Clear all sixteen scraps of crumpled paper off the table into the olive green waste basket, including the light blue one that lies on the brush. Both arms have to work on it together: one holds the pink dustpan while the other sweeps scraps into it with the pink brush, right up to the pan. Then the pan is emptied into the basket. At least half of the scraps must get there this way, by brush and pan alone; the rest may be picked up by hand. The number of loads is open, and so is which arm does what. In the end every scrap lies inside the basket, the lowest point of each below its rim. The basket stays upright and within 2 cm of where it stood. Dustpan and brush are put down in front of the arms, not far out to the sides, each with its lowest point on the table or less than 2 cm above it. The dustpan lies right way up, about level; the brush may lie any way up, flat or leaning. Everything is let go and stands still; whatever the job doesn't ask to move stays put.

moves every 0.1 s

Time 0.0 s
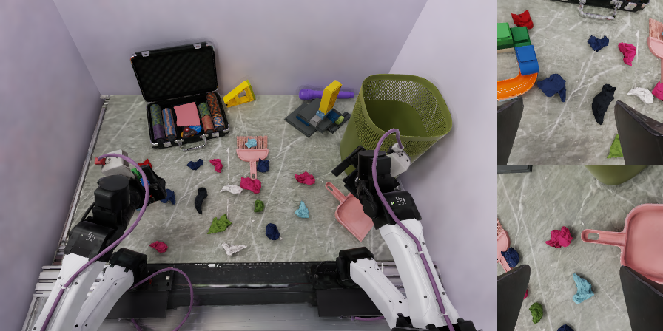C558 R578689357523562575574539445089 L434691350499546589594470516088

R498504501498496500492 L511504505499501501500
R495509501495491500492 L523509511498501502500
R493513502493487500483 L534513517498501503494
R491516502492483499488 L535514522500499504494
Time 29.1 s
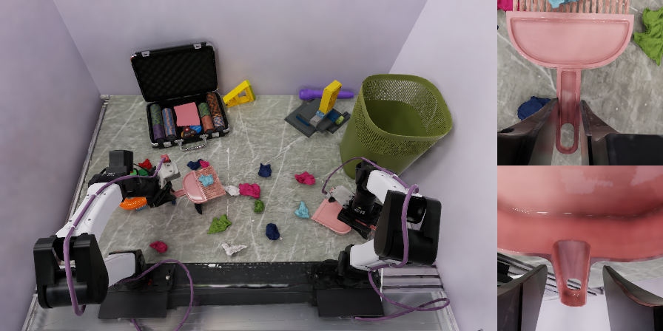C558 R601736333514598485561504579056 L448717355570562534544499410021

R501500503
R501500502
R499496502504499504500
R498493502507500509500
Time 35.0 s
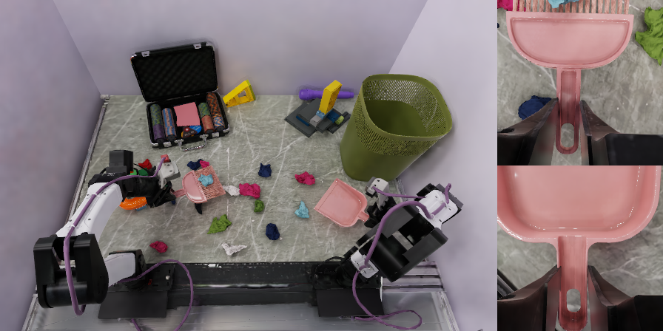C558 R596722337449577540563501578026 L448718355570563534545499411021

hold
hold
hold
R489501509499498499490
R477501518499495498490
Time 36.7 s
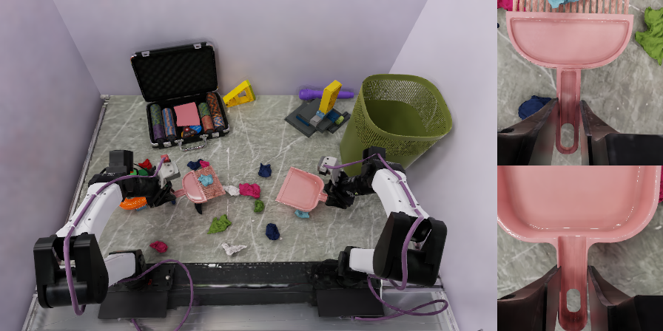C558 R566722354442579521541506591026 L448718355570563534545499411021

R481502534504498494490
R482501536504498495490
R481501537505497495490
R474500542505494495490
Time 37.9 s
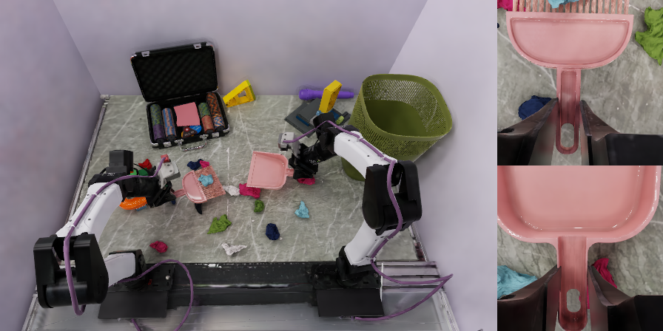C558 R541721378440579507516504599026 L448718355570563534545499411021

R474503529504493495490
R476505526503493495490
R476505526503493495490
R470504532504490495490
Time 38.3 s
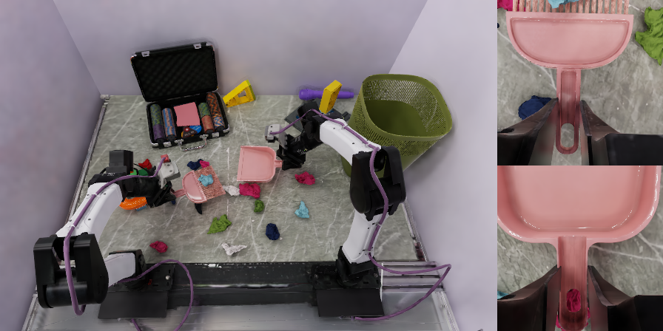C558 R532721386440580502508503600026 L448718355570563534545499411021

R475506526504492495490
R475506524503491494490 L499501504499498501490
R475506524503491494490 L497501509499496501490
R469505531504489494490 L495502513499493502490
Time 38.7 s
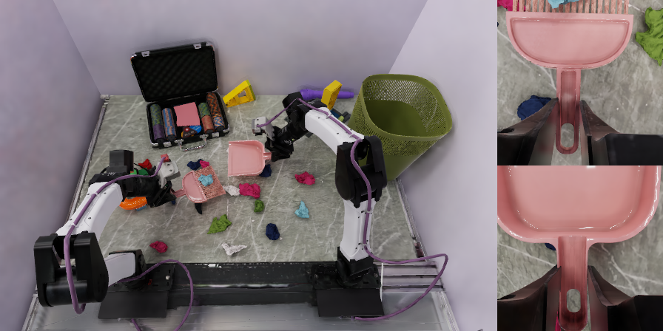C558 R523720394441580497498502600026 L448718355569563534546498411021

R476507523504491495490 L495501513500494502490
R477512520503492493490 L493500520500491504490
R478516520504492491490 L491502526499488505490
R480514522505493491490 L491501525499488505490
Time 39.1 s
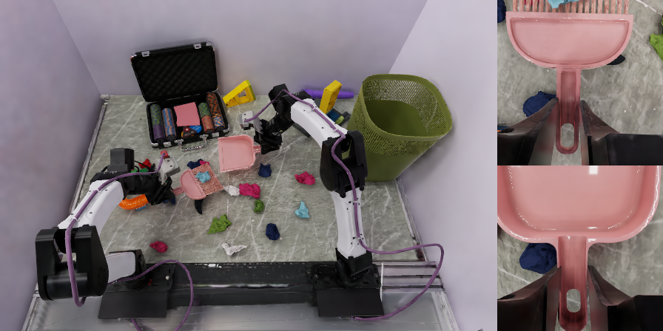C558 R514721401443582494490500599026 L446721359565566538553496416021

R485520515505495491490 L490499531500487506490
R495524505504498490490 L489497535501486506490
R501521503504500491490 L494497539500485507490
R503520504504500493490 L500497539499485508490
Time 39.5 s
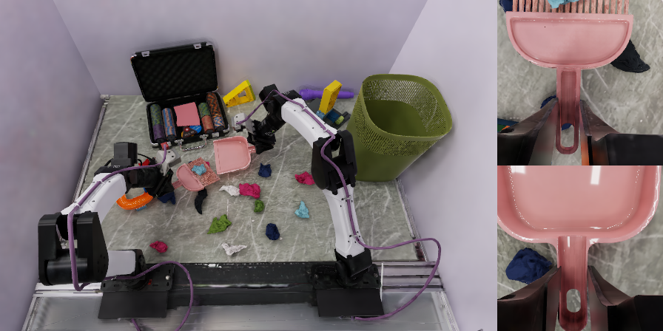C558 R512725402447585493486500599026 L444723365557571541563495423021

R503521503503500494490 L517495533499489508490
R502520502502500495490 L529492530500492508490
R499516500500500497490 L528489527502493507490
R497515499 L531487527501495507490
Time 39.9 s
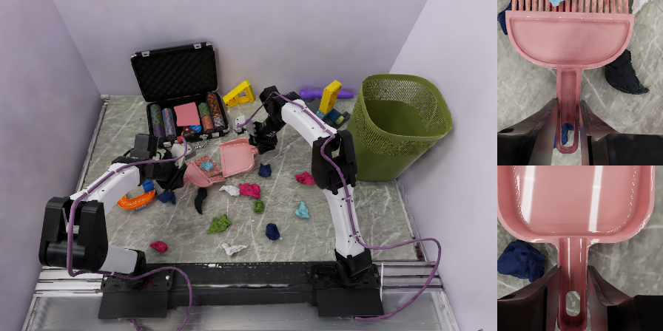C558 R514727404451587495486498599026 L451723370549578540567496426021

R495515496 L535487526499497507490
R491515494 L532485528495502511490
R491515493 L524485525491506515490
R491515493 L509485520487508519490
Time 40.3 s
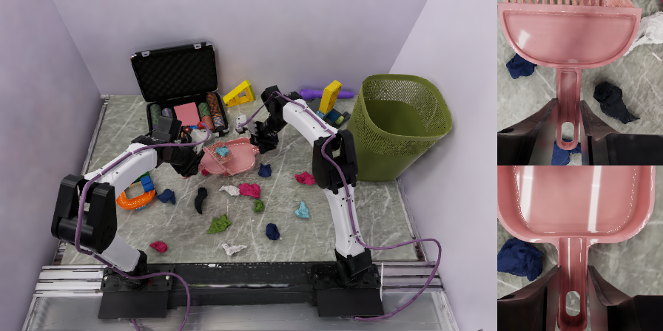C558 R515727404450587495487498599026 L462717379545582535564498423022

R491516494 L501486515485510522490
R491514494 L498487510485513523490
R495512497 L497485506485515524490
R499510501 L491485501489515520490
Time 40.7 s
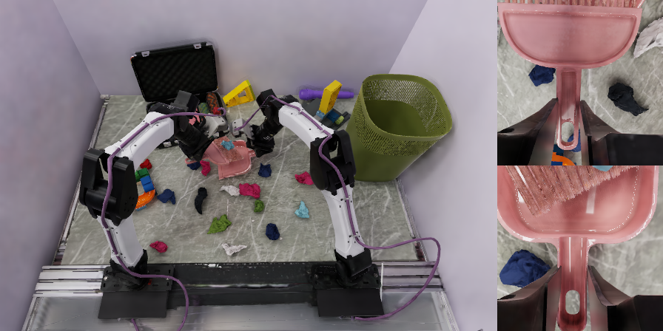C558 R512729402450586493485499599026 L465713387535591522557498418021

R503507503 L485484497492515516490
R504505503 L470482491494516511490
R504503503 L460477492497516507490
R504501502 L461479494499514505490
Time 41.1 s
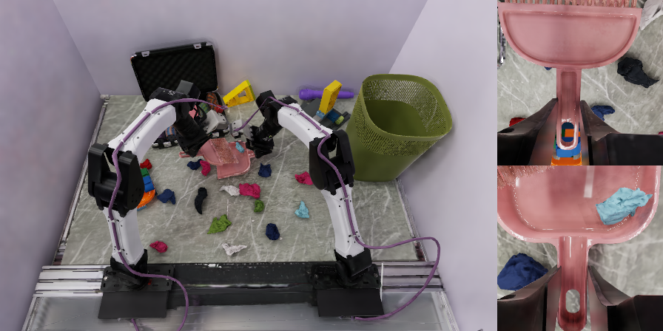C558 R511731402450586493486499599026 L461709388528595513546499411021

R504501502 L457483491498511504490
R503500501 L460484487498510504490
R503500501 L460482485499509504490
R503500501 L469481487501508503490
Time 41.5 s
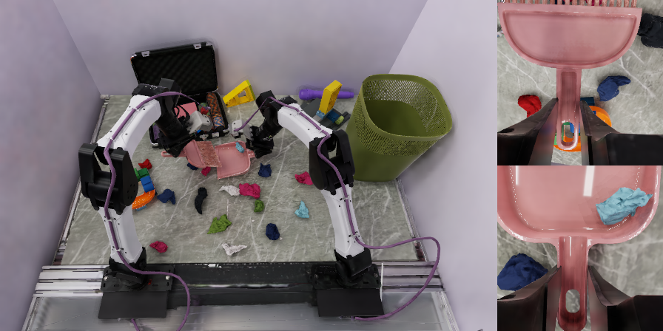C558 R511731402450586493486500599026 L446708387524597507540496408021

R502500501 L471479488502506502490
R502500501 L476479488502506502490
R502500501 L477481487501505502490
L479484487501505502490
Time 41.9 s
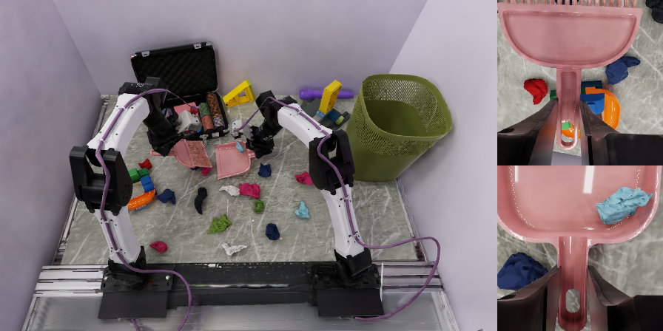C558 R512731402451587494486499599026 L439706386524597507538497407021

L482484488501504502490
L486484489502504502490
L488485489501504502490
L488486489501503503490
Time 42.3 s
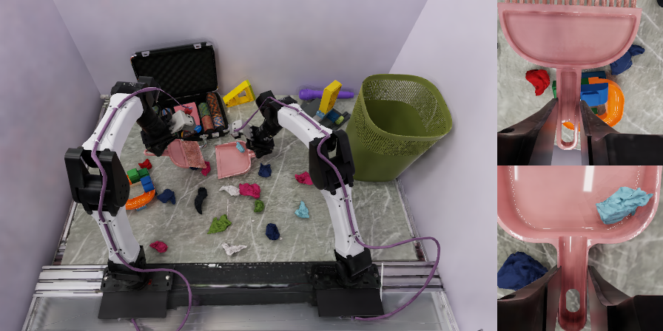C558 R512731402451587494486499599026 L435704385523597507537498407021

L488487489501503503490
L487486489501503503490
L489486490501502503490
L491487490501502503490
